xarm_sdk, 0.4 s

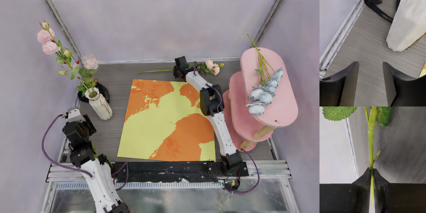R 650 -76 28, 74 -2 -68, -68 -3 -74, 3. L 191 402 171, 82 38 -43, 42 -91 0, 40. Camera -156 13 955, 49 2 -87, -1 -100 -3
right.set_servo_cartesian([650.0, -75.8, 27.6, -132.7, -1.8, -89.8])
right.set_gripper_position(29)
left.set_servo_cartesian([191.0, 401.9, 170.9, -179.5, -64.4, 24.5])
left.set_gripper_position(392)

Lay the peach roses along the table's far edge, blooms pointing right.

right.set_servo_cartesian([649.4, -76.1, 26.8, -132.9, -1.9, -89.8])
right.set_gripper_position(159)
left.set_servo_cartesian([190.8, 401.9, 170.6, -179.5, -64.4, 24.6])
left.set_gripper_position(398)
